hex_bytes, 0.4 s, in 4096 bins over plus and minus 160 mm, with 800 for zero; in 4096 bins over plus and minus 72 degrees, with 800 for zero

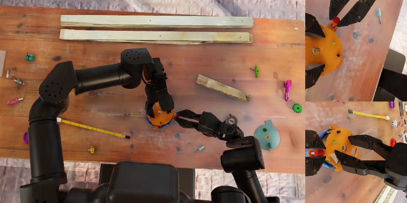R 112 1037 173, -70 65 31, 41 0 91, 14. L 31 1047 194, 11 92 -37, -96 0 -29, 56. Camera 1122, 0 97 23, 100 0 0

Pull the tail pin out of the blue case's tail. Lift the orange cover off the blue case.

8367F07DC800800800FFF8027FB801800800800DAF
